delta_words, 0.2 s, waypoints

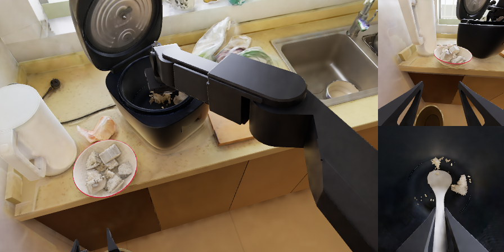R -75 622 546, -12 97 21, 95 5 31, 16. L -227 683 138, -33 24 91, 94 0 34, 71. Camera 773, 0 83 56, 100 0 0

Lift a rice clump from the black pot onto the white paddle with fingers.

R left 1 up 2 near 1 tipaway 0 close 16 L right 0 tipaway 0 close 1
